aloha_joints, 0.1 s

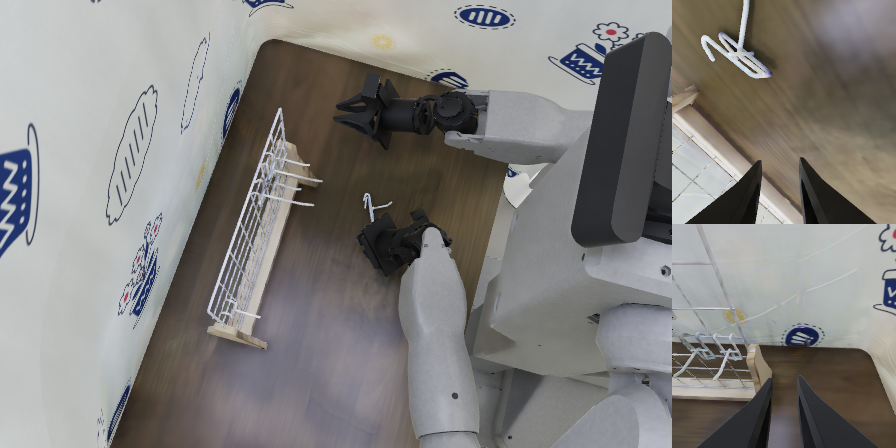R joints 31 -9 1 125 -11 -26 -4, 446 -223 271, 92 6 -38, 5 -100 -4, 20. L joints 14 26 -74 -100 -82 36 61, 351 -54 67, 50 -7 -86, -65 62 -44, 29. Camera 311 264 1431, 7 -24 -97, -96 -28 0
[0.244, 0.448, -1.297, -1.745, -1.423, 0.629, 1.067, 0.32, 0.540, -0.155, 0.017, 2.175, -0.186, -0.448, -0.076, 0.22]

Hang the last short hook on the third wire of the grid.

[0.312, 0.341, -1.391, -1.658, -1.609, 0.534, 1.216, 0.33, 0.540, -0.155, 0.017, 2.175, -0.186, -0.448, -0.076, 0.23]
